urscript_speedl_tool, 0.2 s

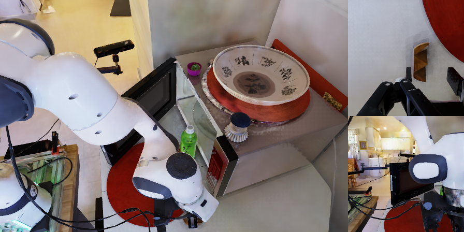R 66 792 254, 15 99 0, -5 1 100, 56. Camera 851, 0 74 67, 100 0 0

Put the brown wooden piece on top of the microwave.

speedl(in_tool([0.000, -0.002, -0.002, 0.00, 0.00, 0.00]), a=5)
rq_move(93)
